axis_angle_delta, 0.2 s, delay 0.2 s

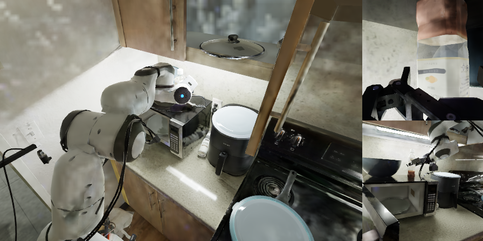R 814 191 379, 77 51 -39, -55 83 0, 88. Camera -5 -322 883, 68 42 -61, 53 -85 0

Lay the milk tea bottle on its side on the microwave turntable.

position: 1.1 0.4 -0.2; rotation: -0.14 0.38 -0.92 1.2; gripper: 8.8
